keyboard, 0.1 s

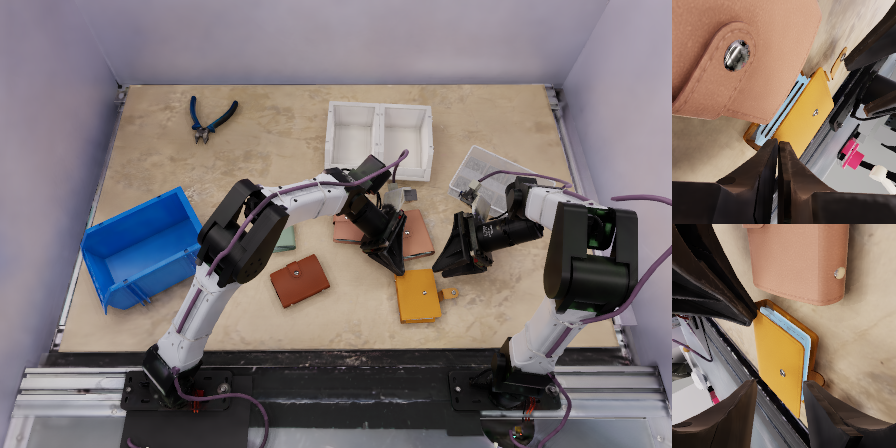R 216 903 393, -79 61 0, 61 79 4, 33. L 132 925 401, 70 62 -37, 55 -79 -27, 0. Camera 959, 0 88 48, 100 0 0

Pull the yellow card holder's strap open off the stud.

R> w1 x1
